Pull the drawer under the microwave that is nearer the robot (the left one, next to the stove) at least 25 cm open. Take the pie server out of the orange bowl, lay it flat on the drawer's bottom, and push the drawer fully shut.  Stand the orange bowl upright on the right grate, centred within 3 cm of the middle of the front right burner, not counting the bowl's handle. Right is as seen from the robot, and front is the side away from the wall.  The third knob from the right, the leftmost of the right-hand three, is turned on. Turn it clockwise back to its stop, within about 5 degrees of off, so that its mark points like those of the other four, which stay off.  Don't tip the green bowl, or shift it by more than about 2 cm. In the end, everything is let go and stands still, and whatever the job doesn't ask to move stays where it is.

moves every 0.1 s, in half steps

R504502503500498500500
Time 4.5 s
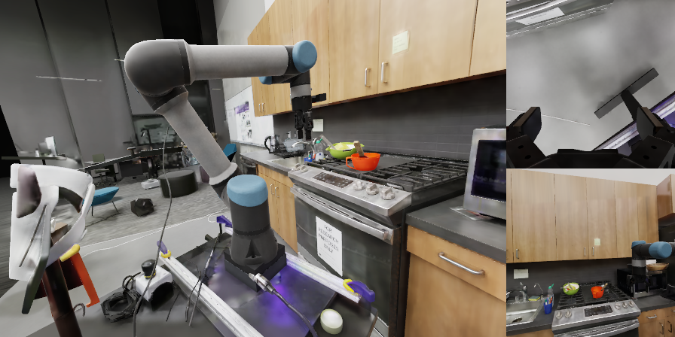C513 R546524447503600501511501401085

R519506507500492498500
R538512515501482496500
R559520522501472494500
R574528529501464492500
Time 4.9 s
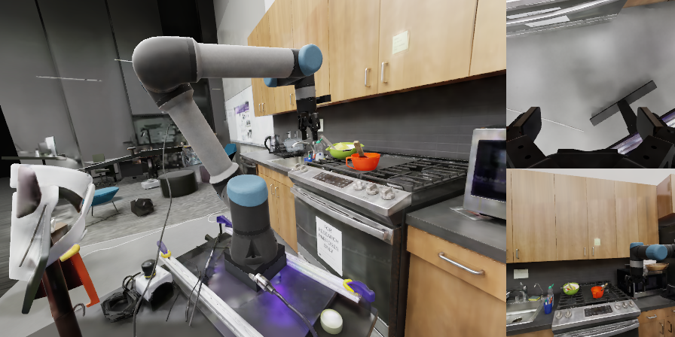C513 R553526450506600503523501403085

R589536535499456492500
R599544539500450490500
R607552540498446489500
R609558541498444488500
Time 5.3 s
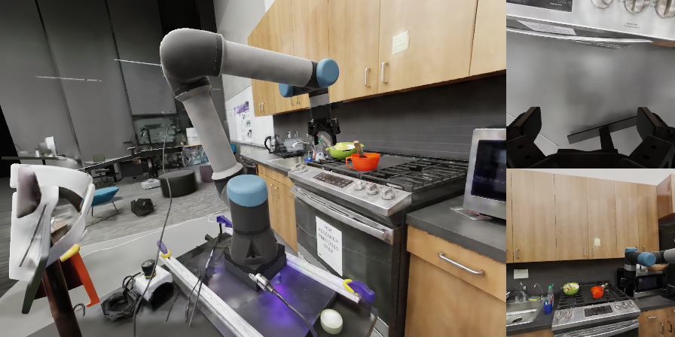C513 R572534457512599505552498415085

R609566541496442485500
R607570538494442485500
R602572535494444485500
R594574532492446487500
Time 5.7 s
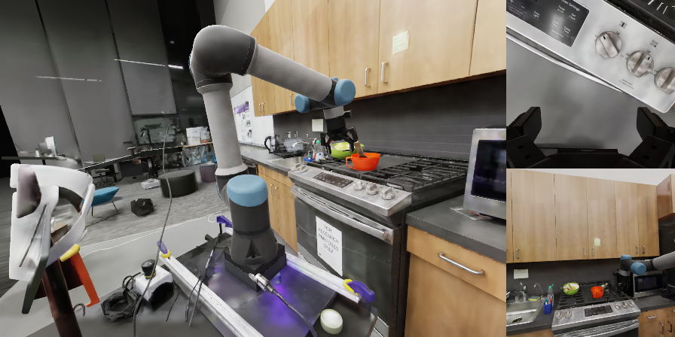C513 R591546464519598508578489439085

R584572528492448487500
R575570525492452488500
R563562521494460489500
R550554517493466491500
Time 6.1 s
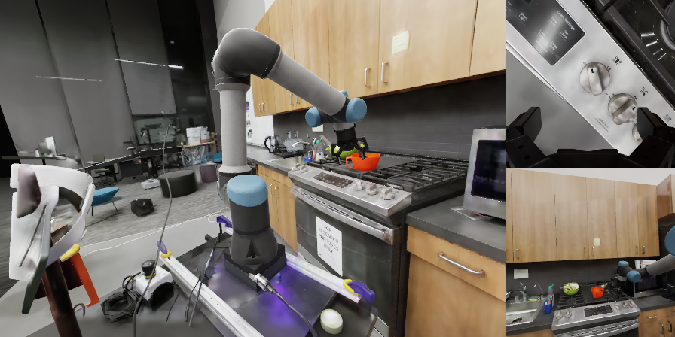C513 R604557469525596510591480464085

R535542512495476493500
R519528505496484497500
R508514501498494500500
R502506498
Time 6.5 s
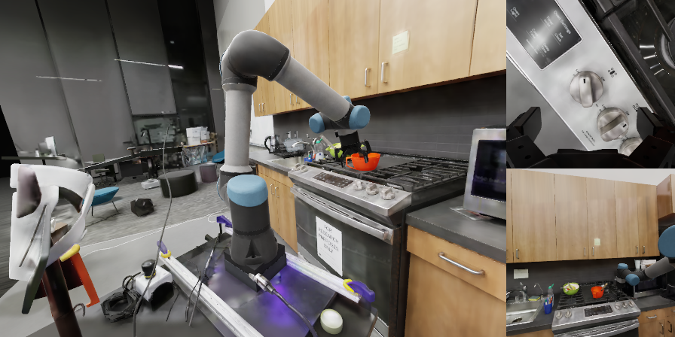C513 R608561470526596511594477473085

R500504498
R498504500
R498506500
R498504500
hold
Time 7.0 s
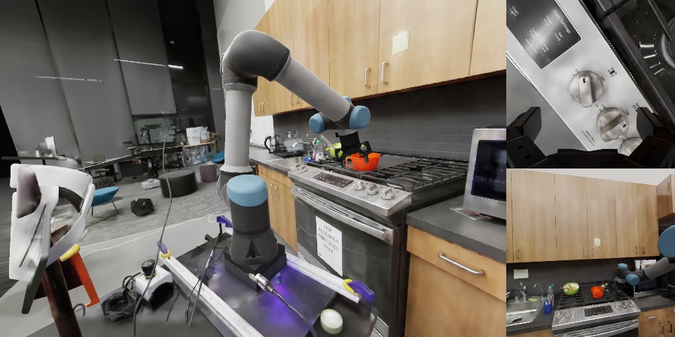C513 R608561470526596510594478473085

hold
hold
R511542506498492498500
R526616515494478497500
R528648517492470497500
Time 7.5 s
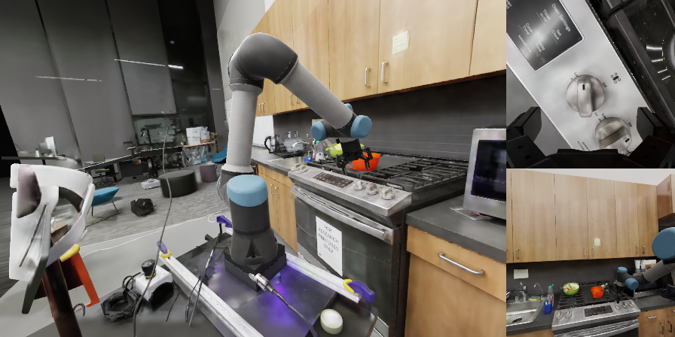C513 R611573471526596510595476481085

R514598511494480499500
R504530503498494500500
hold
hold
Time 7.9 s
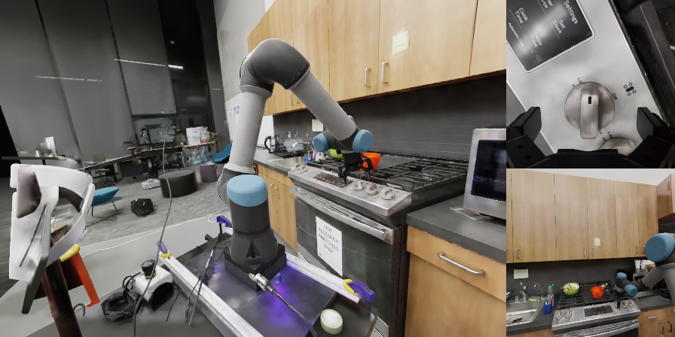C513 R612581472526596510596476486085

hold
R500498500500500500460
R500498500500500500460
R500498500500500500460
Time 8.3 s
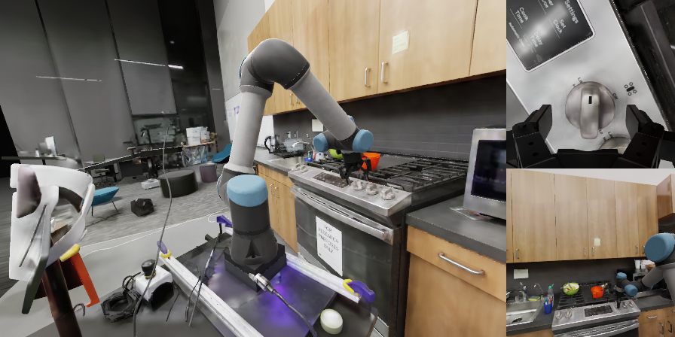C513 R612581472526596510596476486059

R500498502500500498460
R500498502500500498471
R500498500500500500481
R500498500500500500495
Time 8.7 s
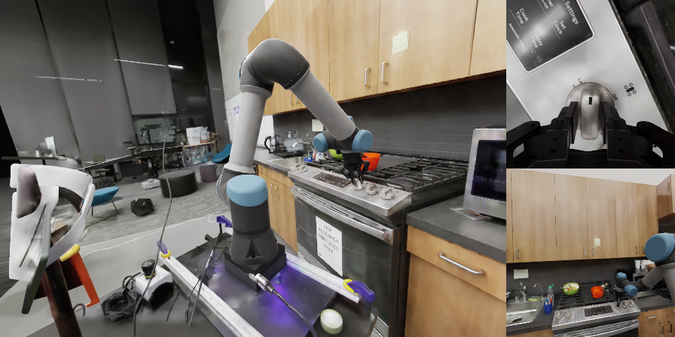C513 R612581472526596510596475486022

hold
hold
hold
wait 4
R500502500510532504500
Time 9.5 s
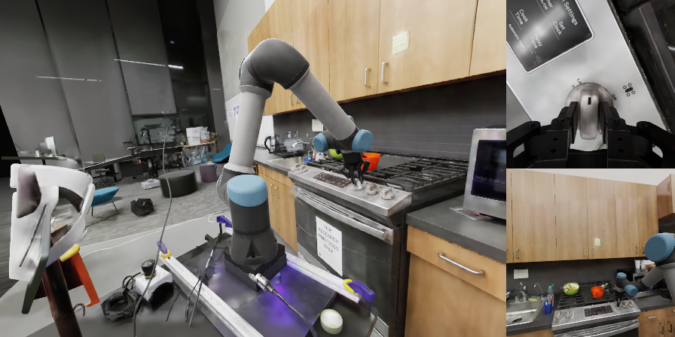C513 R612581472526596510596475485021

R500502500519564507500
R500500500525590510500
R500500498525590510500
R500502498525588510500
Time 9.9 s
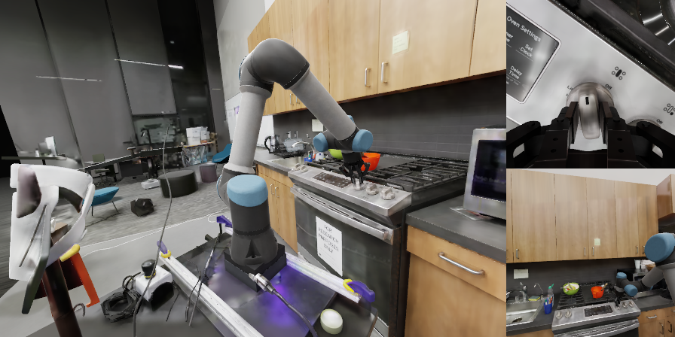C513 R612581472526596510576486436021

R500502500525588510500
R500502500521572510500
R498502500515556507500
R500502500510534504500
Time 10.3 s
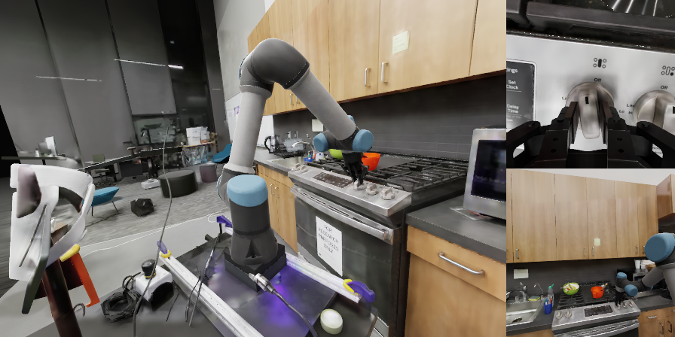C513 R612581472526596511543498410021

R500502500506524503500
R500502502504514503500
R500502502504512503500
R500502502502506500500
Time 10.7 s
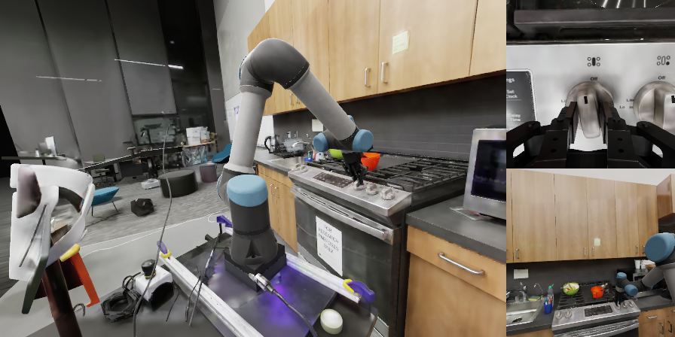C513 R612581472526596510533501406021

hold
R500500500
hold
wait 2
R498498500496488499500
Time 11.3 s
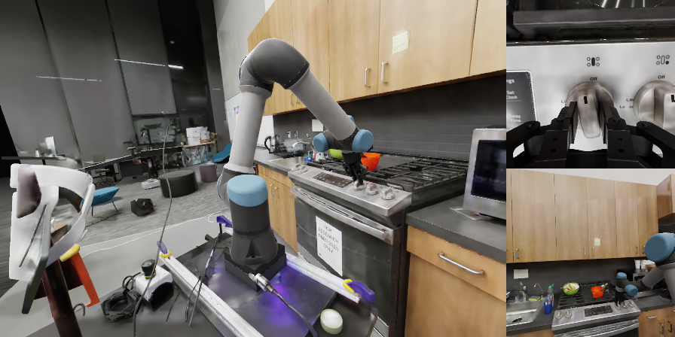C513 R612581472526596510533501406021

R498496502494476499500
R488474496494480499500
R481450493500494500500
R476430463504514501500
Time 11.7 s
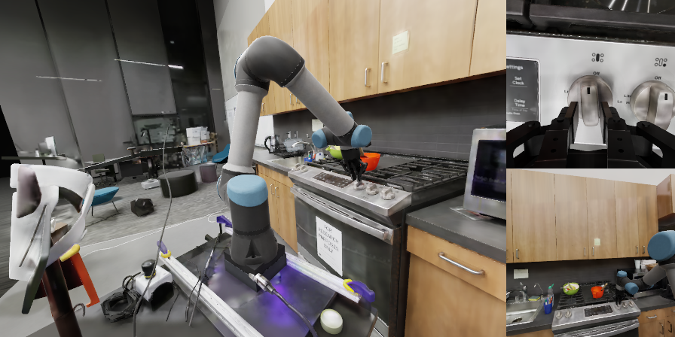C513 R610575471526596511541499409021

R479428442508526501500
R484426414508532503500
R489426409510532504500
R492426401508532503500
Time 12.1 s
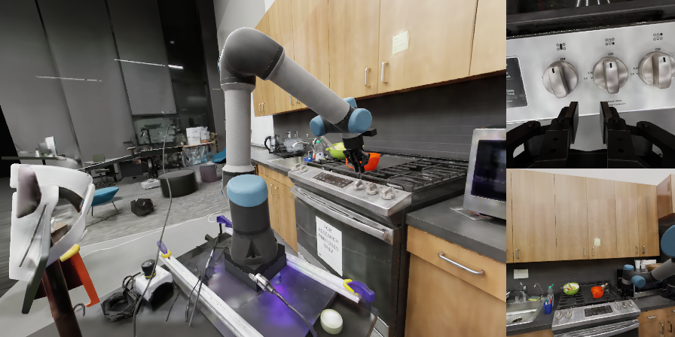C513 R607562457526596511524504403021

R494426402510532504500
R496426402508532503500
R496426404510532504500
R498454439506522501500
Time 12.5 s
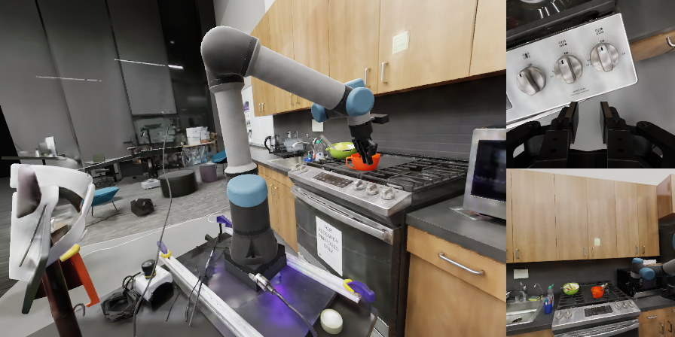C513 R606549440526596511504510401021

R501478472502510500500
hold
hold
hold
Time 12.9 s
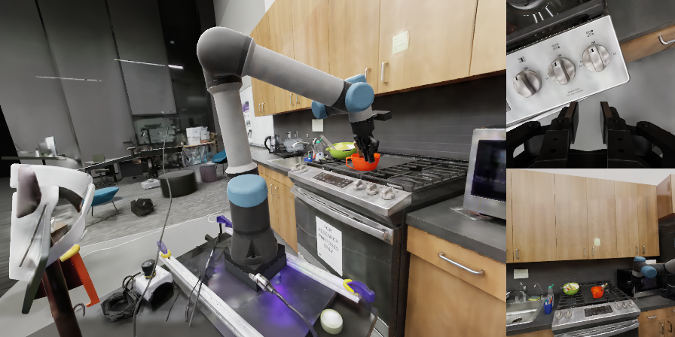C513 R606547438526596510502510401021

hold
R507506497502502500500
R520520491504508499500
R542540481508518499500
R560562468512528498500
R575582454516536499500
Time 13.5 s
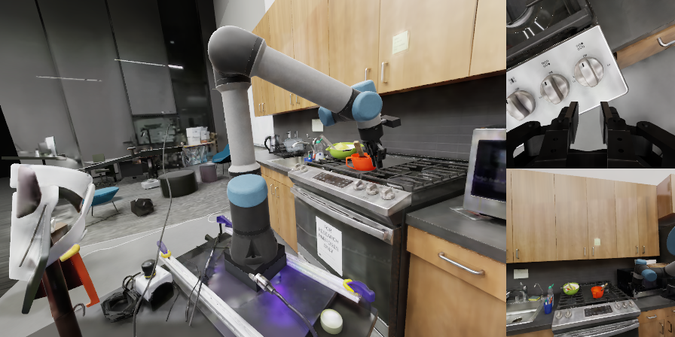C513 R614555434529595513490516402021

R583598441521542497500
R585610429525548498500
R581620416527552496500
R571628406529554497500
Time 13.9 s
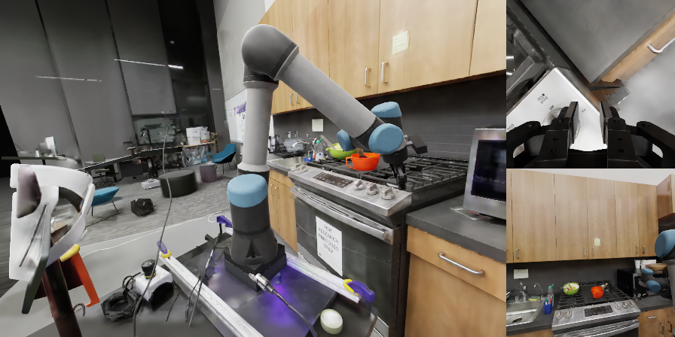C513 R629574421536592517462531413021

R559630400529554497500
R546628398529554497500
R531622400529554497500
R518616404529552497500
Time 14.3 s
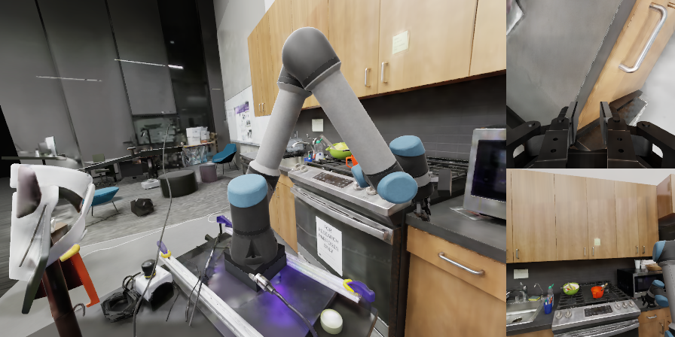C513 R637596403545587520438547437021

R505604412527548494500
R495592422525542496500
R489578433521536495500
R487562447519530497500
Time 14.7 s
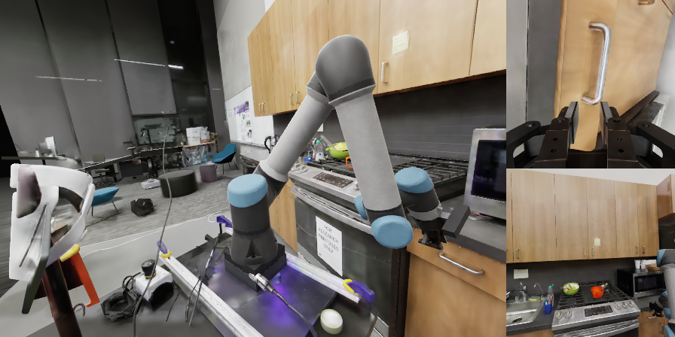C513 R637612389553582520426556463021

R486546461514522498500
R490530476510514500500
R494516489504506501500
R496506497
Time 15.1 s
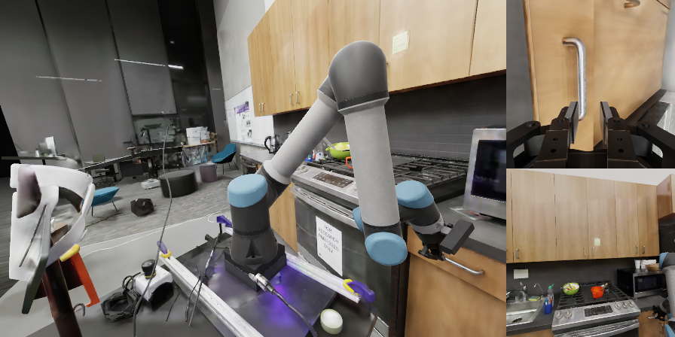C513 R636616385555581520424559472021

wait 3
R508508503
R517516507
R525522508
R525522508
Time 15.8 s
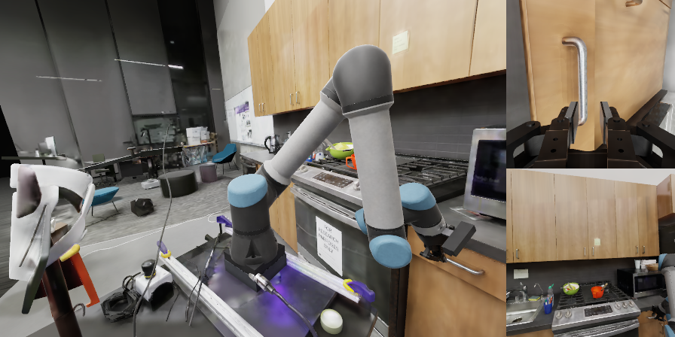C513 R639619386555581520424558472021

R525522508
R525522508
R523518508
R517516505
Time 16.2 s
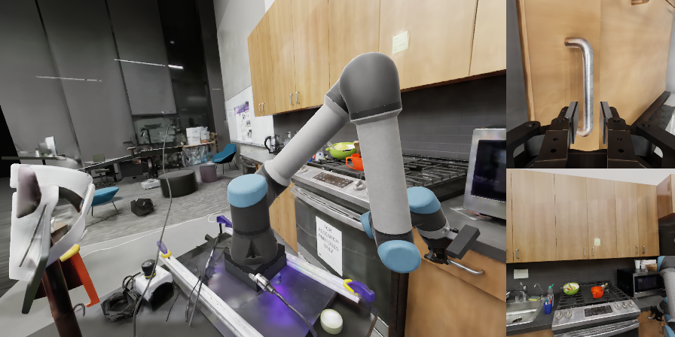C513 R643622387555581520424559472021

R513516504
R510518504
R511516506
R509514506
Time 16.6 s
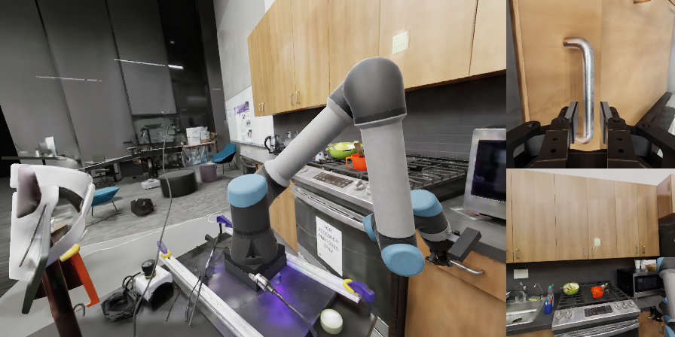C513 R645625388555581520424558472021

R510514504
R504516501
R502518500
R490514498497500504500
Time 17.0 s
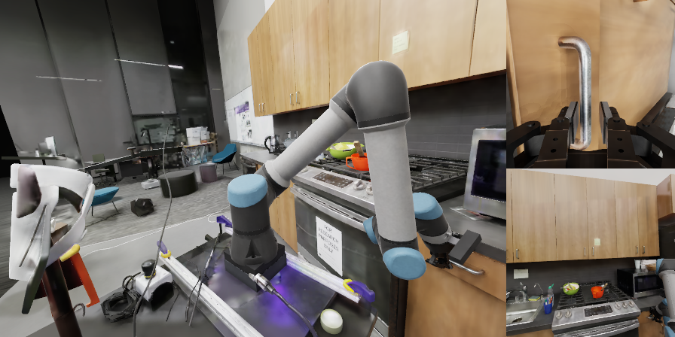C513 R645627388555581520424558472021

R483510493497500506500
R471504489496500510500
R469504489497500508500
R465502488496500510500
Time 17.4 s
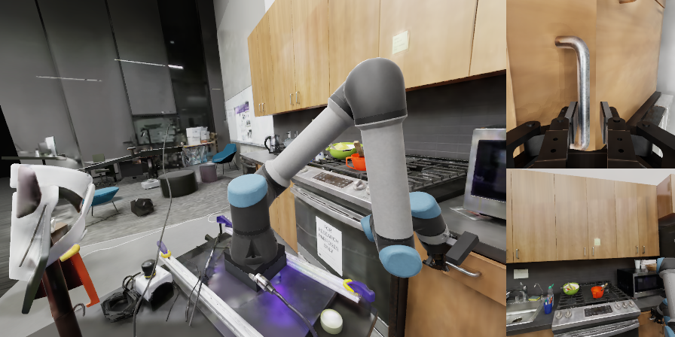C513 R641628387551584519421554471021

R467502488497500508500
R466502486496500510500
R468502486497500508500
R468502486497500508500
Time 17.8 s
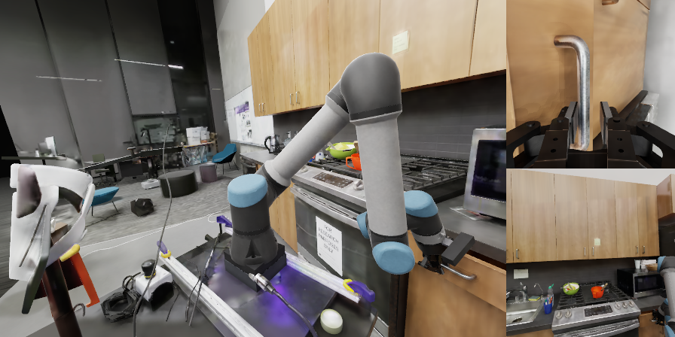C513 R635628385547587517419550470021

R468500486499500508500
R468500486499500508500
R466500486499500506500
R466500486497500506500
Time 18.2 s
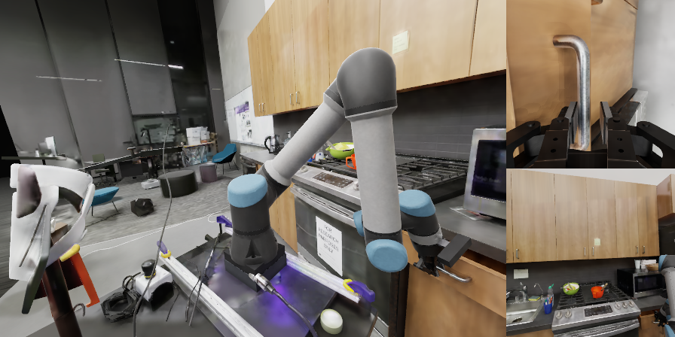C513 R630629383543589516417546469021

R466500486497500506500
R468498486497500508500
R468498486497500506500
R468500486
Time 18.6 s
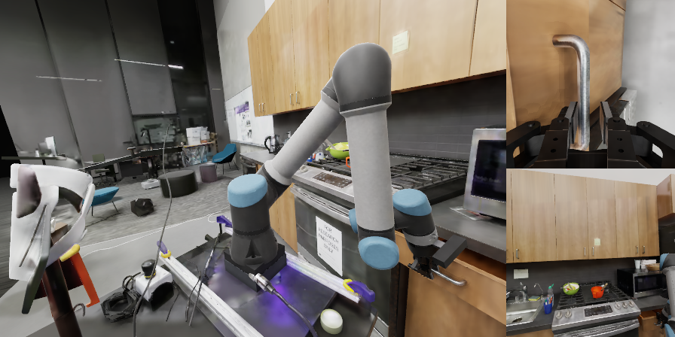C513 R624629381540590515415543469021

R468500486
R468500486
R468498486
R468498486
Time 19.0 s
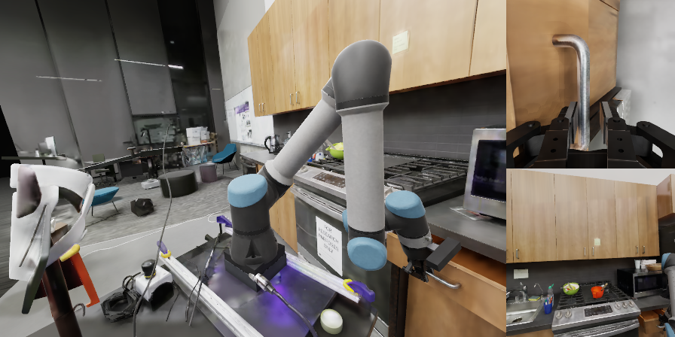C513 R618629379540591515415542469021

R468498486
R470498487
R470498487
R470498487
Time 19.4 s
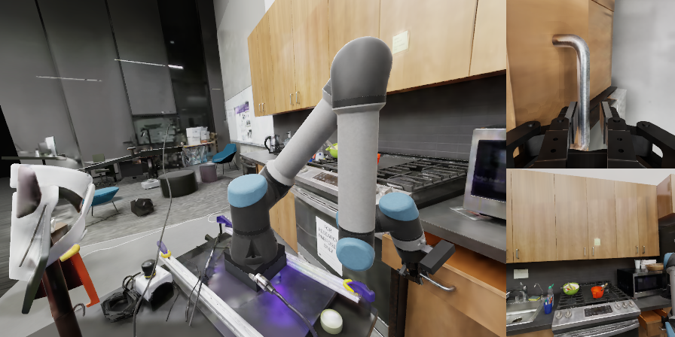C513 R613629377540591515415542469021

R468498486
R470498487
R470498487
R470498487
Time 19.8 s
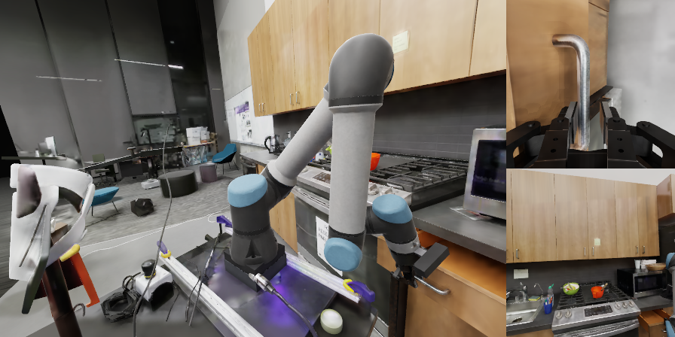C513 R607629375540591515415542469021

R470498487
R470498487
R470498487
R468498486
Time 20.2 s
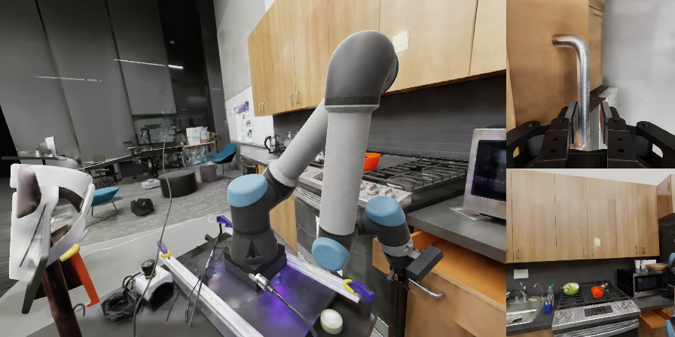C513 R602629372540591515415542469021

R468498486
R468498486
R470498487
R470498487
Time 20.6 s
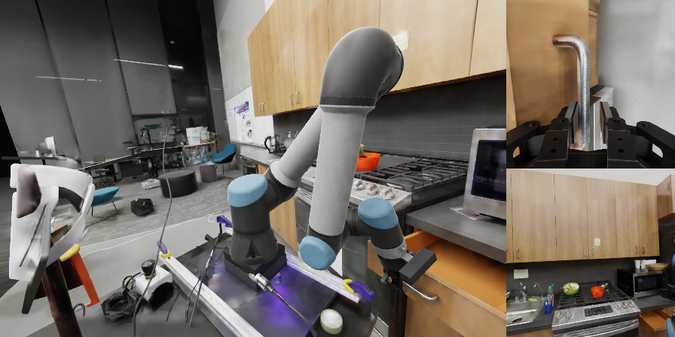C513 R596629370540591515415543468021

R470500487
R468500486
R468500486
R467500488
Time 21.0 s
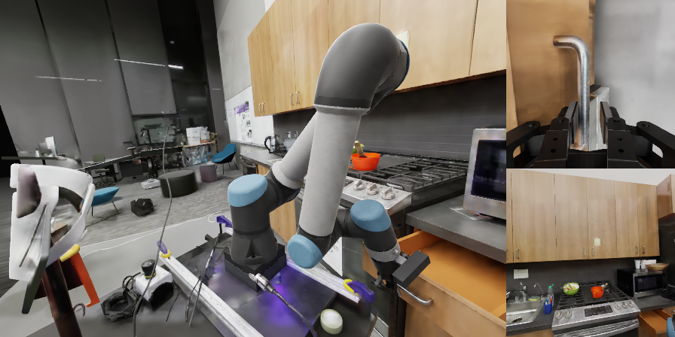C513 R590628368540590515415543468021

R467502488
R467502488
R467502488
R471500489
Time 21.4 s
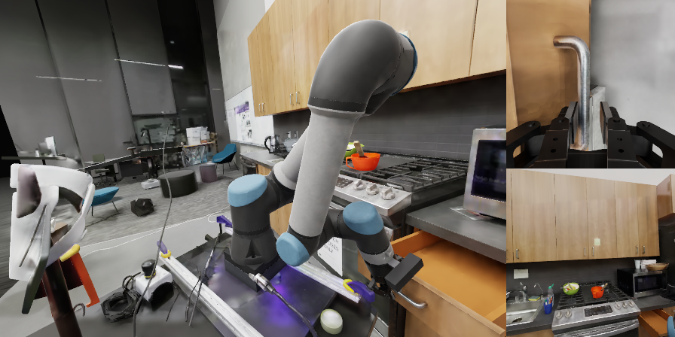C513 R585628366540590515415543468021

R475500492
R485492495
R492484499
R490468496500500502500
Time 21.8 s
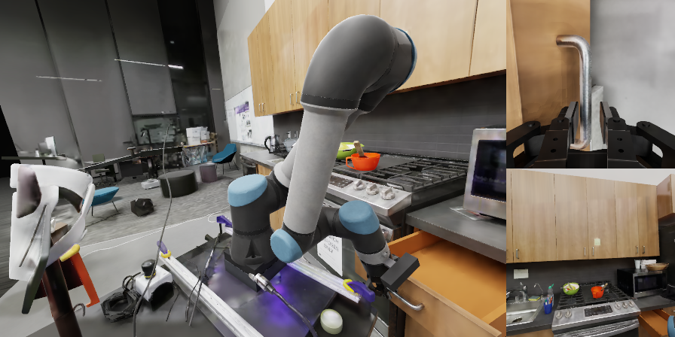C513 R582626365540591515415542469021

R483458493499500504500
R483428491496500513500
R489406494492500521500
R497426495491500517500
